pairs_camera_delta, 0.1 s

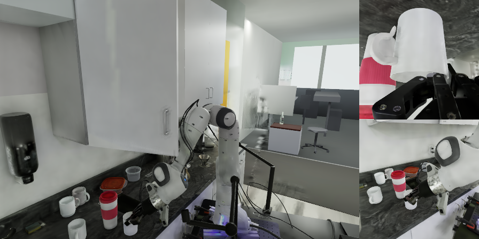R -244 486 1010, -78 62 12, 2 22 -98, 11. Camera 817, 0 -98 -22

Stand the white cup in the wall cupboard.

position x=+3 y=-31 z=+14 rotation rx=+0.3 ry=+2.3 rz=+1.1 grip=-11
